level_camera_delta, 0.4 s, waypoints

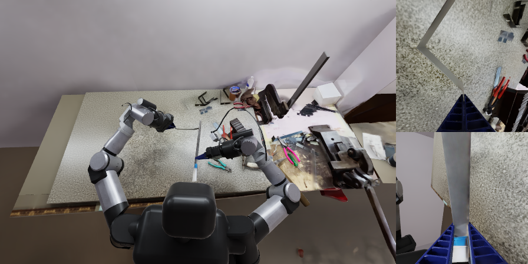R 4 888 333, -87 49 2, 48 85 23, 23. L -137 911 542, 43 85 30, 67 -52 53, 3. Camera 1046, 1 87 49, 100 -1 0

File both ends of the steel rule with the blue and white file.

R504485555500500500477 L500500500500500500497
